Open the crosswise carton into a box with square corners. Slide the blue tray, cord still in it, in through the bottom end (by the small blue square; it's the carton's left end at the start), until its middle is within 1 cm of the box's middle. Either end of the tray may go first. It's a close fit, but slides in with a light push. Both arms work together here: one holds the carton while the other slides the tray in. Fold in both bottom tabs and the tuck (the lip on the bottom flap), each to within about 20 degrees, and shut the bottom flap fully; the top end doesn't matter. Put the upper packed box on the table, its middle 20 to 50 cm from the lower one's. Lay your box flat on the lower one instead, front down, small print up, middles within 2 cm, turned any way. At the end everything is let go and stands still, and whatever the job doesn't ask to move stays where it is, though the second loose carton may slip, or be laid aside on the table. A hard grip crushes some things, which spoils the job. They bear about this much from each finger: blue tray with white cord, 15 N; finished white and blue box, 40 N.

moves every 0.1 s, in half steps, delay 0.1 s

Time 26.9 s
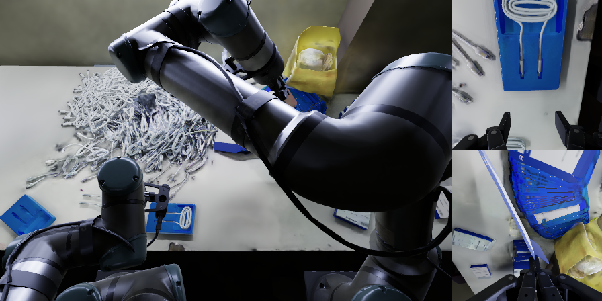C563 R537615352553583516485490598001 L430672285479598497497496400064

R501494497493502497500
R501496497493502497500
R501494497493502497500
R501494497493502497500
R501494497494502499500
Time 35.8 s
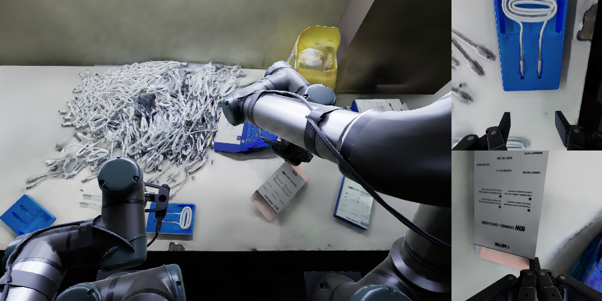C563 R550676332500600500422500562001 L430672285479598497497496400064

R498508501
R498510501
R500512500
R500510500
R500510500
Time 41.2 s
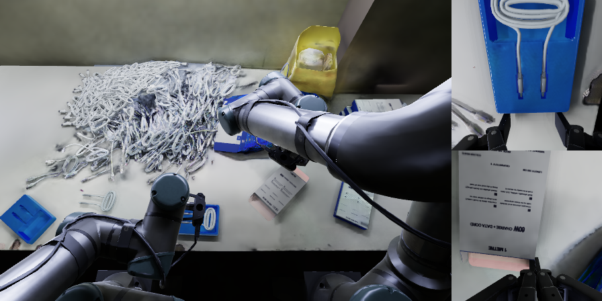C563 R550682332503600503421500562001 L453683283480598501496500400064

L523500499499498496500
L525500498501496494500
L523500499
L524500496501492497500
L524500493499486496500
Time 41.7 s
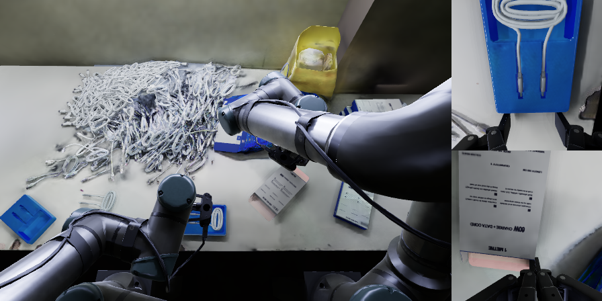C563 R550682332503600503421500562001 L458683283483598500499500400064

L525500490499486496500
L525500490499486496500
L528500491501486497500
L524500493501486497500
L524500493501486497500
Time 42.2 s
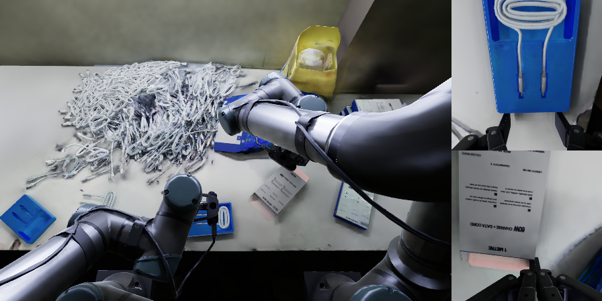C563 R550682332503600503421500562001 L464684281485599498510500400064

L527500494501484494500
L527500494499486496500
L525500495501486497500
L528500495501486497500
L525500495502486496500
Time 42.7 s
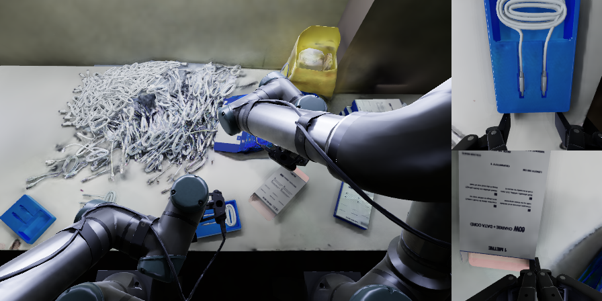C563 R550682332503600503421500562001 L469684279488599497521500402064

L527500501501492494500
L528500505502494496500
L523500506
L504492502
L489482498
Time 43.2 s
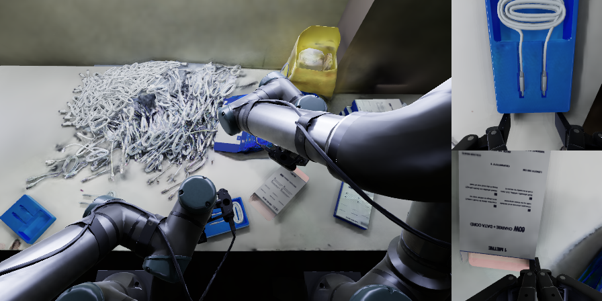C563 R550682332503600503421500562001 L475684279491600498527500404064

L489474498499500498460
L493474497499500498460
L498474501500500500460
L498474501502500499460
L498478501500500500468
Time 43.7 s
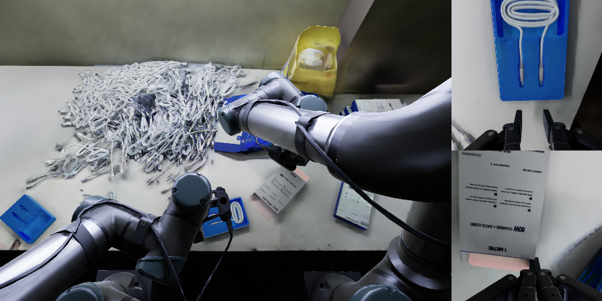C563 R550682332503600503421500562001 L473678278491600497527500404028

L498482501500500500476
L499484503500500500488
L499484503
L501484502
L501486502
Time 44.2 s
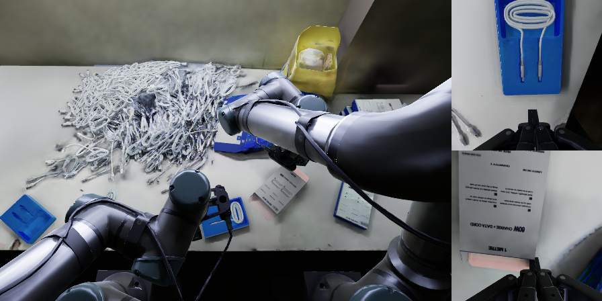C563 R550682332503600503421500562001 L473674278492600497526500404000

L501488502
L500488500
L500490500
L501490502
L501492502
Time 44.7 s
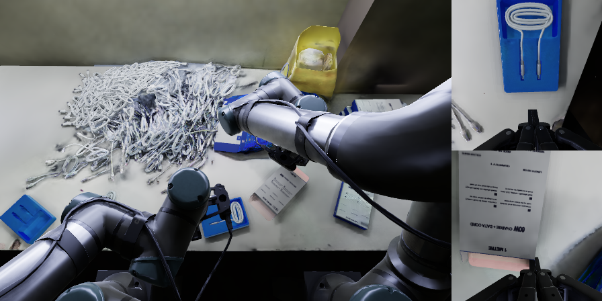C563 R550682332503600503421500562001 L473672278492600497526500404000

L501490502
L501492502
L501492502
L501494502
L500494500
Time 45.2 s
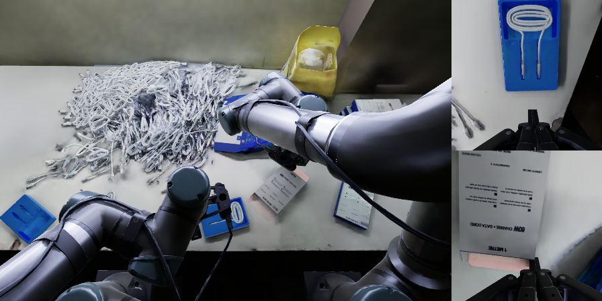C563 R550682332503600503421500562001 L473670278492600497526500404000

L501494502
L501492502
L501492502
L500492500
L500494500
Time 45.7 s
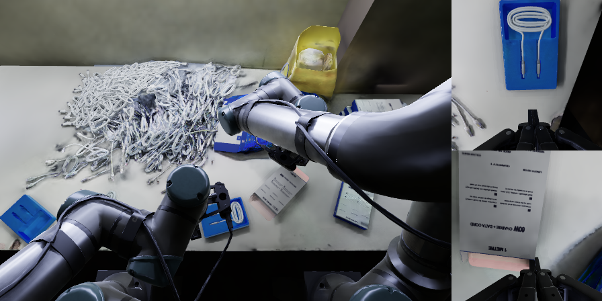C563 R550682332503600503421500562001 L473669278492600497526500404000

L501494502
L501494502
L501496502
hold
hold
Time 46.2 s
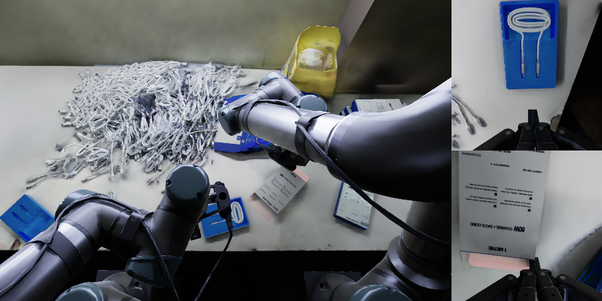C563 R550682332503600503421500562001 L473668278492600497526500404000

hold
L507504510
L515508519
L521510524501500497500
L521510524
L520510523502500496500
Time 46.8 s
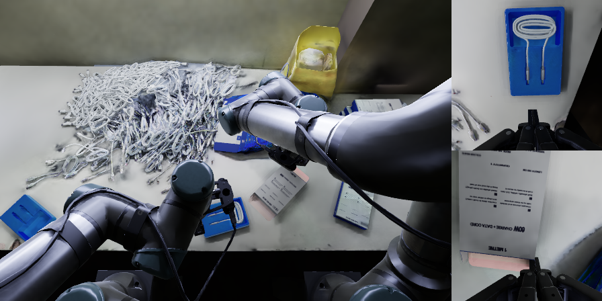C563 R550682332503600503421500562001 L475670281493600498527500404000

L519512524
L515508519
L515508519501500497500
L518508519
L521512524
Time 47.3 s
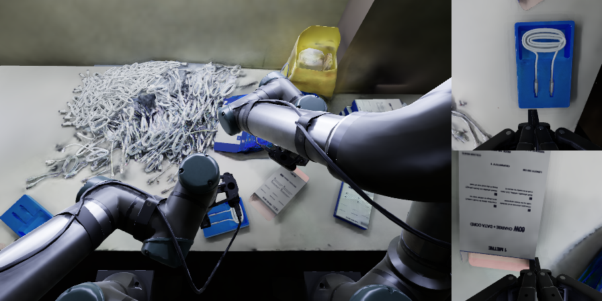C563 R550682332503600503421500562001 L479672286495600499527500404000

L520510525501500497500
L520510525
L519510524
L516510520501500497500
L517508518
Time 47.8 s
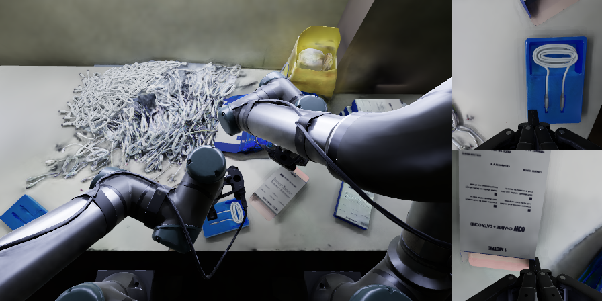C563 R550682332503600503421500562001 L484674292496600499527500404000

L519508521
L520510525501498497500
L520512525
L519512524
L519510524501500497500
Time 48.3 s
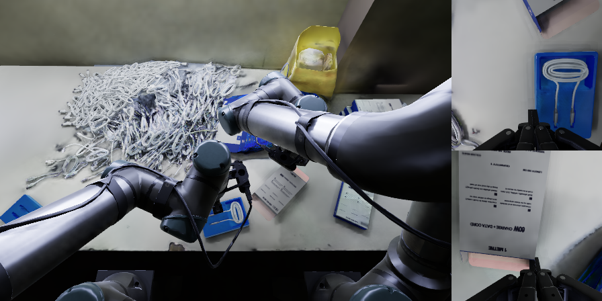C563 R550682332503600503421500562001 L488676297499600499527500404000

L518508519
L510516510
L502526503
L501522497
L502518492
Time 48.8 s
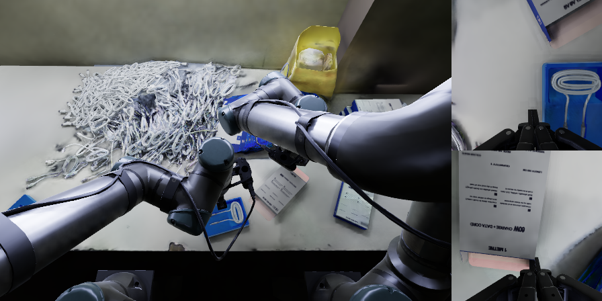C563 R550682332503600503421500562001 L491680300500600500527500404000

L503516486
L500514476500492500500
L500508468500486500500
L499502470500484500500
L501502470500482500500
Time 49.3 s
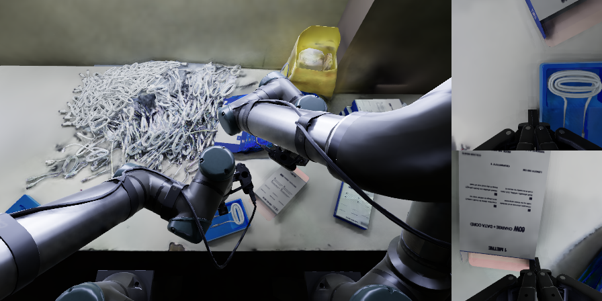C563 R550682332503600503421500562001 L491682296500600500533500405000

L501500470500478500500
L500500476500482500500
L500500476500484500500
L502502472500482500500
L502502474500484500500
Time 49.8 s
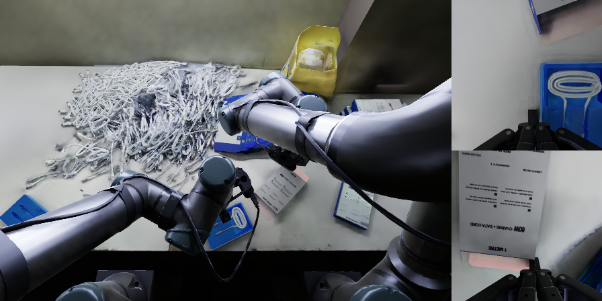C563 R550682332503600503421500562001 L491682290500600500546500411000

L503502476500484500500
L504500473500482500500
L505500475500482500500
L505500475500482500500
L506502474498480501500
